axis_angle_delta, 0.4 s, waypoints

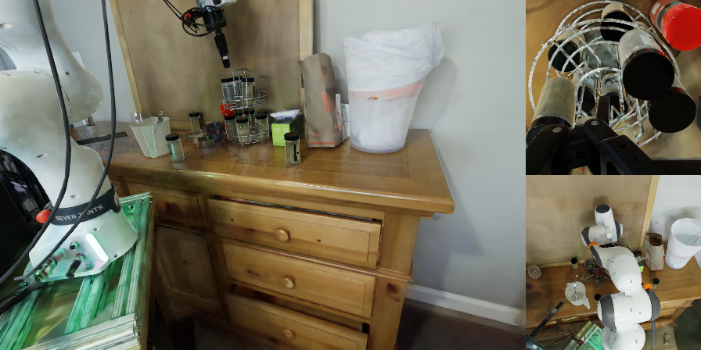R 429 412 276, 13 1 -99, 15 99 3, 64. Camera 228 -595 325, 25 86 -44, 94 -32 -10

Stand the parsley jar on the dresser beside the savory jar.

position: -0.6 0.2 -5.6; rotation: -0.06 0.99 -0.11 7.6
